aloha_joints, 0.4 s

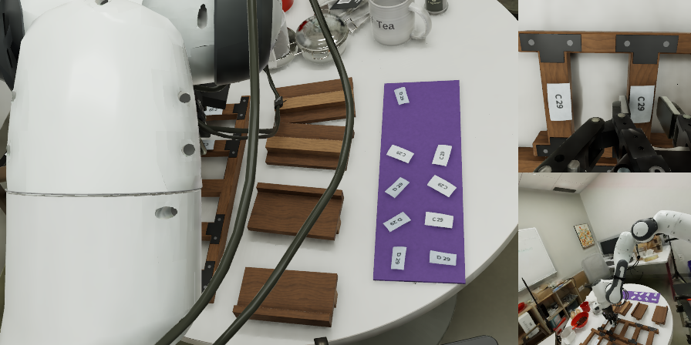R joints -19 53 21 -99 -30 146 -53, 645 14 43, 0 0 -100, -96 30 0, 34. Camera -84 -175 853, 61 10 -79, -15 -96 -23
[-0.334, 0.924, 0.362, -1.724, -0.525, 2.550, -0.925, 0.38]

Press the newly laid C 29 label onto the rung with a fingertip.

[-0.335, 0.925, 0.368, -1.701, -0.516, 2.527, -0.935, 0.38]
